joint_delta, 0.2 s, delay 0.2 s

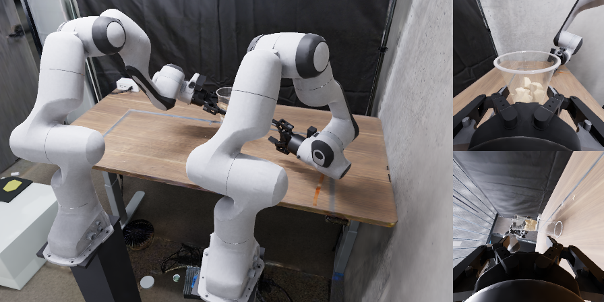R joints -9 33 -24 -132 95 75 -127, 509 -271 159, 50 86 6, 17 -3 -98, 85. L joints 6 34 -20 -109 -84 123 94, 612 -72 176, 9 -95 -31, -100 -9 -2, 85. Camera -608 -390 863, 78 21 -59, 26 -97 0

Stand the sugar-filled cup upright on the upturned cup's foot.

L517513523488511471527500
